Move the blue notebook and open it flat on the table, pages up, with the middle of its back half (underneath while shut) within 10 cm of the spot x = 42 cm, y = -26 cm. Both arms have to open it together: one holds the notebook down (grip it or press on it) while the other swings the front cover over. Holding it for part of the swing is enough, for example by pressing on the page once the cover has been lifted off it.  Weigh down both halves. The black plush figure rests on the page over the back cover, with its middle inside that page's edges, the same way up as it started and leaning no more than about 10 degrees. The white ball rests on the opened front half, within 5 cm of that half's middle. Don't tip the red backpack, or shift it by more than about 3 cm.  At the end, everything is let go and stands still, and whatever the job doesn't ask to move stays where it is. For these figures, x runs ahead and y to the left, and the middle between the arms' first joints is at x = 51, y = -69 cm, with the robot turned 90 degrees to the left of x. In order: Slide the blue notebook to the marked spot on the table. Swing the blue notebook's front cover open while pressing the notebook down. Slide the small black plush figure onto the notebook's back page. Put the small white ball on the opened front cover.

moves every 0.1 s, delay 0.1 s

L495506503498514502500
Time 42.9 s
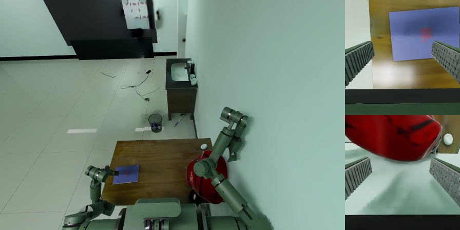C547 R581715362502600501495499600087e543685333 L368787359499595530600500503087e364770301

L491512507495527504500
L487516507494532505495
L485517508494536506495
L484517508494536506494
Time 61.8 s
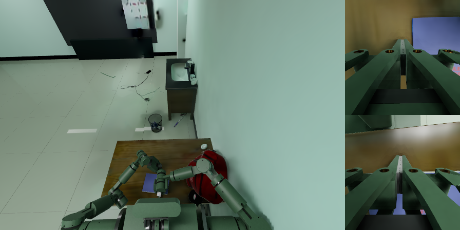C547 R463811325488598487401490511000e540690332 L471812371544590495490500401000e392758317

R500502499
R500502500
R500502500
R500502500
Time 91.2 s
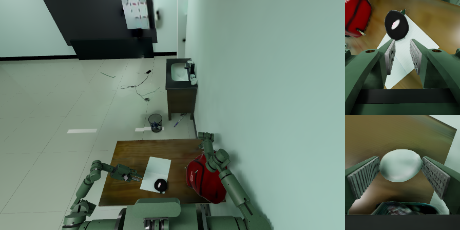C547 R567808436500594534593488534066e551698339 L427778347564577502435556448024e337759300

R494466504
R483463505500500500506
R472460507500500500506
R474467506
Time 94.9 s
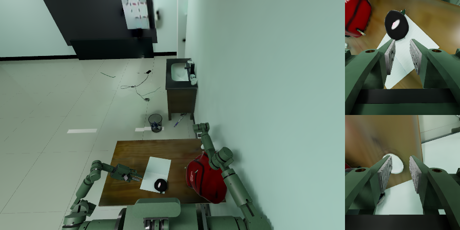C547 R561786437506596527513473595031e555693340 L427778347564577502435556448024e337759300

R507500499496458485521
R507500499495458485514
R506500499496458484521
R506500499496457484515
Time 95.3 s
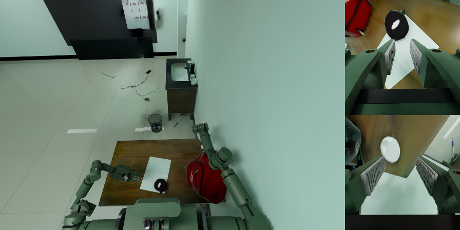C547 R565786437513595527444484581054e554694339 L427778347564577502435556448024e337759300

R505499499496463486519
R505500499497468488512
R502500499498483493508
hold
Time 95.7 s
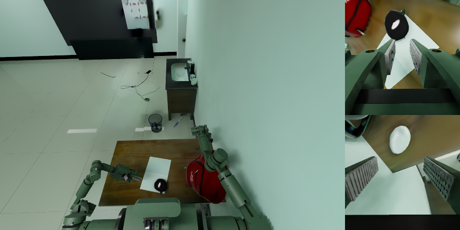C547 R567786437516594530409502542073e548692337 L427778347564577502435556448024e337759300

hold
hold
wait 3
R501513500
R502525500
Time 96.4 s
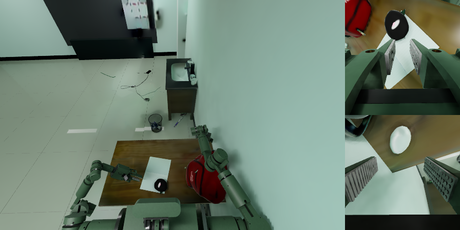C547 R567787437517594530409503541073e548693337 L427778347564577502435556448024e337759300

R503532499
R503536499501500501500
R502529499
R501520498
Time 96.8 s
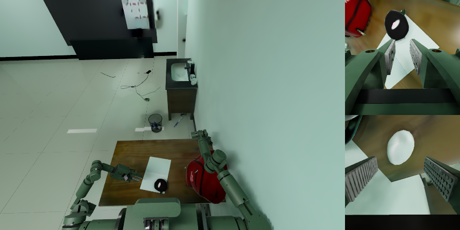C547 R568801437516594532409502541073e549699337 L427778347564577502435556448024e337759300

R501517499
R500516499
R500515498
R500515498
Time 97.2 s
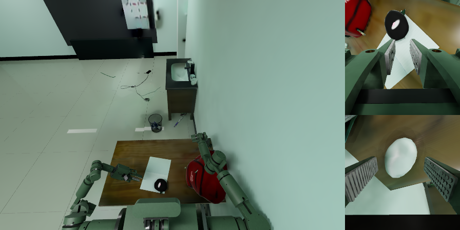C547 R568808436516594531409502541073e550704338 L427778347564577502435556448024e337759300

R500508499
hold
hold
hold
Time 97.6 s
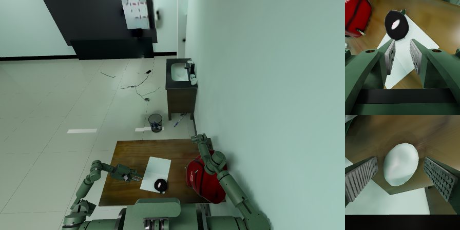C547 R568811436516594531409502541073e550706338 L427778347564577502435556448024e337759300

R501501500
R501502500
R500503500
R500503500
hold
R500501500500500500495
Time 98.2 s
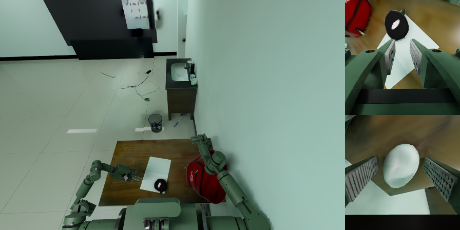C547 R568812436516594531409502541073e551706338 L427778347564577502435556448024e337759300

R500501500500500500495
R500500500500500500495
R500500500500500500491
R500500500500500500491
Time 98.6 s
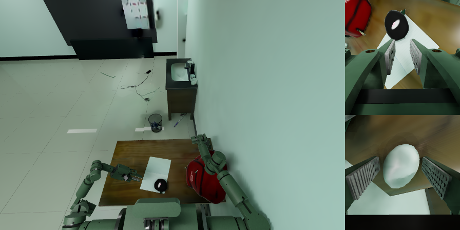C547 R568812436516594531409502541067e551706338 L427778347564577502435556448024e337759300

R500500500500500500491
R500500500500500500491
R500500500500500500491
R500500500500500500491
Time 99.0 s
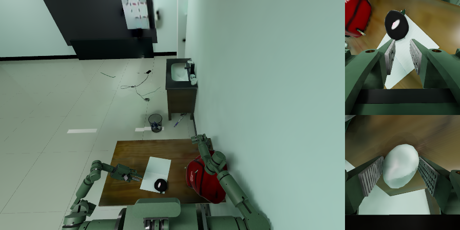C547 R568812436516594531409502541054e551706338 L427778347564577502435556448024e337759300

R500500500500500500491
R500500500500500500495
R500500500500500500495
R500500500500500500495
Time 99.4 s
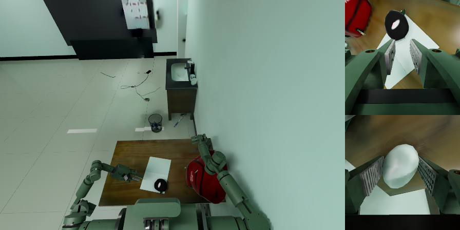C547 R568812436516594531409502541053e551706338 L427778347564577502435556448024e337759300

R500500500500500500506
hold
hold
R499489501
R499478502
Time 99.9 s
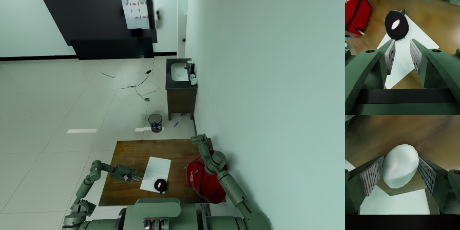C547 R568811436516594531409502541053e551706338 L427778347564577502435556448024e337759300

R498470503
R498466503
R497460505501499500500
R496454507502499500500
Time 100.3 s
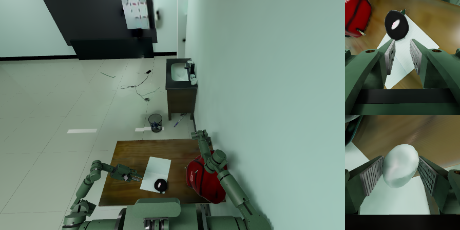C547 R568798437516594531409502541053e549698337 L427778347564577502435556448024e337759300

R496462506503499500500
R497471505
R498485502
R500497501
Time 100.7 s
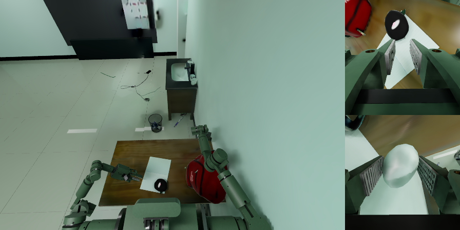C547 R566784439516593534408501540053e547691336 L427778347564577502435556448024e337759300

hold
hold
R495497503501499500500e498499499
R483490513504496501500e498500499
R466482523506492501500e498501499
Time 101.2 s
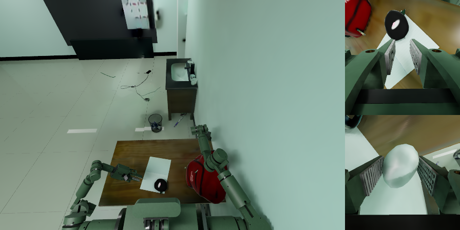C547 R565783440516593535408501539053e547690336 L427778347564577502435556448024e337759300

R449476528508488500500e499503500
R433473529509485501500e497504499
R417473522509482501500e499505500
R405478510508478500500e497504499
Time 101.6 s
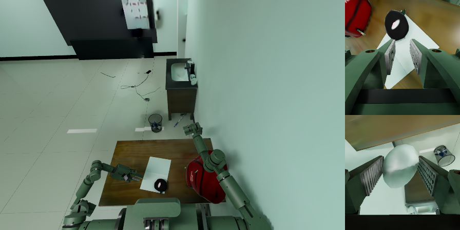C547 R543773451506588547403495523053e546691335 L427778347564577502435556448024e337759300

R395486494505476500500e499505500
R393497476503475500500e500505500
R398511458500474498500e498503499
R409523442498474496500e504503502
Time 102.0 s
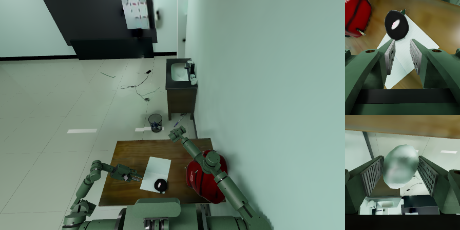C547 R492767444484584553402494481053e543693334 L427778347564577502435556448024e337759300

R424536429495476495500e503501502
R443543423494478493500e499501500
R460545422493481494500e500501500
R477544428493484494500e500500500
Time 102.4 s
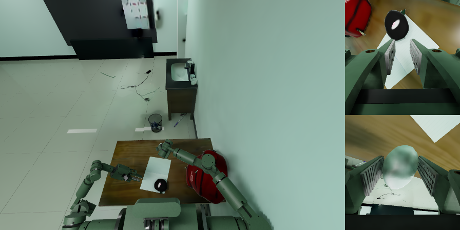C547 R462783412475589539415498448053e543694334 L427778347564577502435556448024e337759300

R490538439494488493500e498501499
R497528454495492494500e497501499
R499516474496495497500e499500499
R500506491e500500500
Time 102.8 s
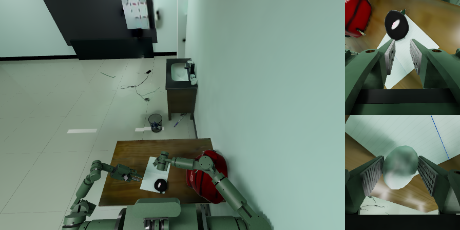C547 R458798388477594527424500435053e542695334 L427778347564577502435556448024e337759300

hold
hold
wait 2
R500510501
R499519502
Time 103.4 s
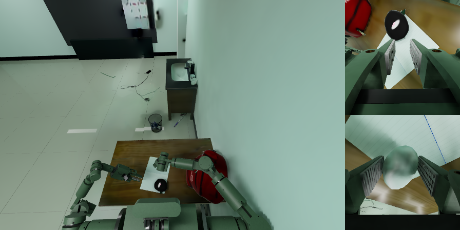C547 R458800387478594526425500434053e542695334 L427778347564577502435556448024e337759300

R499521502
R499521501501500500500
R499512500
R500503499
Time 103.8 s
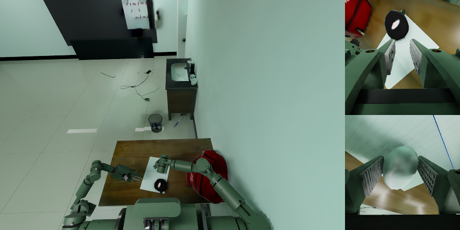C547 R457808388477594526425500434053e540701333 L427778347564577502435556448024e337759300

hold
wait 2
R500501501
R500502501
R500502500
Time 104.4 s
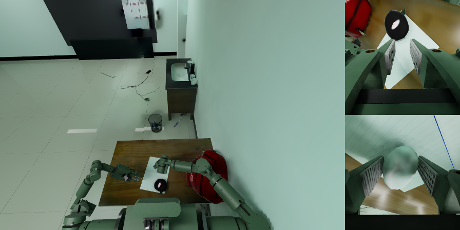C547 R457808388477594527425500434053e540702333 L427778347564577502435556448024e337759300

R500502500
hold
R500502500e503507502
R500503500e504509502
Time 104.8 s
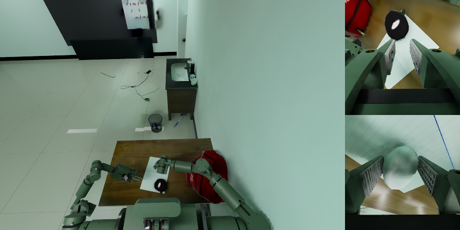C547 R457809388477594526425500434053e540702333 L427778347564577502435556448024e337759300

R499503499
R500502500
R500502500
R500502500
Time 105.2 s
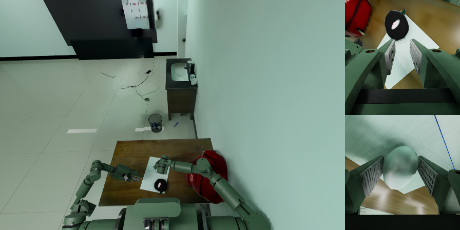C547 R457810388477594526425500434053e541705333 L427778347564577502435556448024e337759300

R500502500
R500503500
R500503500
Re503507501
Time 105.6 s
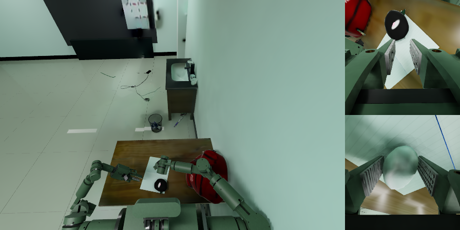C547 R457811388477594526425500434053e541705333 L427778347564577502435556448024e337759300

R500502500e504508501
R500503499
R500502500
R500502500
